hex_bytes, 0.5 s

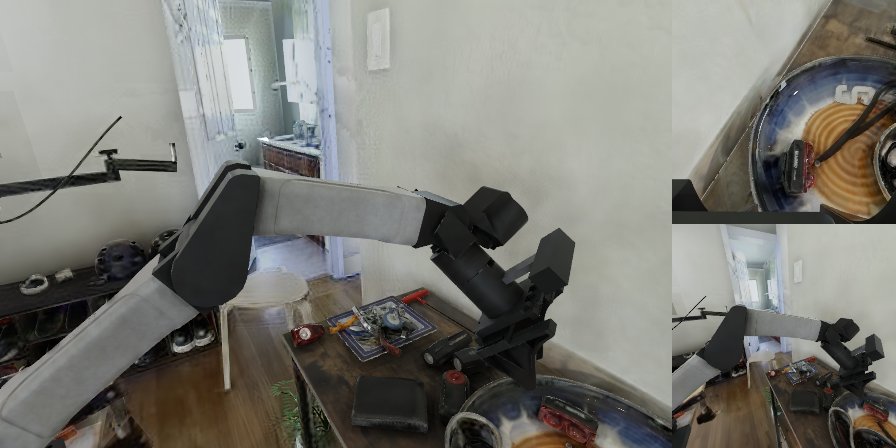R 234 349 382, 65 68 -35, -57 13 -81, 54. Camera 438, -2 33 94, 100 6 0

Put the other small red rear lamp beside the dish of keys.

8027FD8007F67FE7F645F
